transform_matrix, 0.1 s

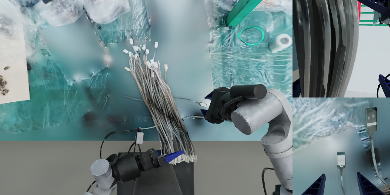R 308 -197 36, 6 17 -98, -94 33 0, 44. L 142 -95 26, 35 -92 -16, 6 -14 99, 103. Camera 299 2 851, 4 2 -100, -1 -100 -2
right matrix: -0.327 -0.944 0.055 0.308 -0.929 0.331 0.166 -0.197 -0.175 0.003 -0.985 0.036; gripper: 0.044
left matrix: 0.934 0.059 0.353 0.142 0.358 -0.145 -0.922 -0.095 -0.003 0.988 -0.156 0.026; gripper: 0.103

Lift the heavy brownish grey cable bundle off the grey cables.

right matrix: -0.332 -0.942 0.056 0.309 -0.927 0.336 0.165 -0.197 -0.174 0.003 -0.985 0.033
left matrix: 0.935 0.058 0.350 0.142 0.355 -0.147 -0.923 -0.100 -0.002 0.987 -0.159 0.025
